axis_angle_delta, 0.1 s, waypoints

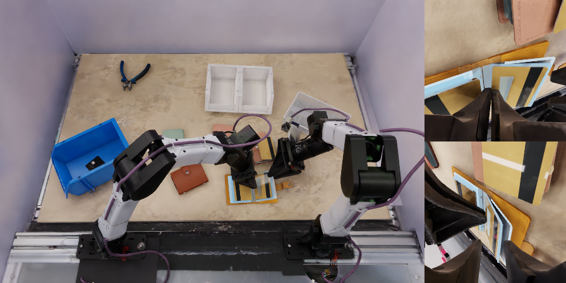R 219 -187 49, -5 73 -68, 7 -68 -73, 25. L 195 -123 18, 1 -46 -89, 4 -89 46, 0. Camera -162 10 959, 48 0 -88, 0 -100 0

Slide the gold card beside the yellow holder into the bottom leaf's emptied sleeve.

right position: -0.4 0.8 -0.6; rotation: -0.24 0.97 -0.10 1.2; gripper: 2.5
left position: 0.0 0.2 -0.4; rotation: 0.91 -0.06 0.41 0.9
